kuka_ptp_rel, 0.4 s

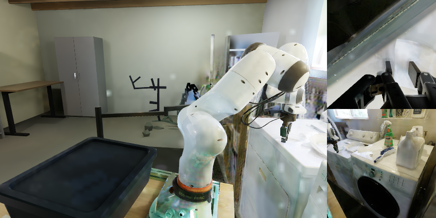R joints 26 41 38 -89 -30 123 97, 580 -395 14, 1 -1 -100, 91 -42 1, 31. Camera -594 -82 457, 92 31 -26, 32 -95 0

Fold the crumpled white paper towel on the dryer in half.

PTP_REL {A1 0.15, A2 -0.02, A3 -0.18, A4 0.11, A5 0.11, A6 -0.06, A7 0.21}
GRIP(0.0)
